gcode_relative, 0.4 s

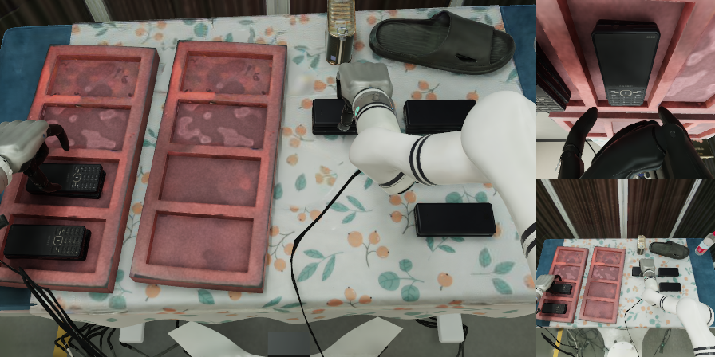R 537 -90 47, 0 55 -84, 100 1 0, 54, tips -36 88 123, -51 132 138, -41 82 79, -53 83 61, -69 81 50. L 410 389 78, -1 -59 -81, 100 -2 0, 67, tips 36 84 124, 57 139 138, 53 77 89, 60 78 64, 75 77 52. Camera 1 -3 890, 43 5 -90, 2 -100 -4

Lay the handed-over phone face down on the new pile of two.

T1 G91 G1 X0.8 Y0.8 Z-7.8 A0.0 B0.1 C0.0 S37.9
T2 G91 G1 X-0.3 Y13.2 Z-16.7 A4.6 B0.2 C0.4 S74.5
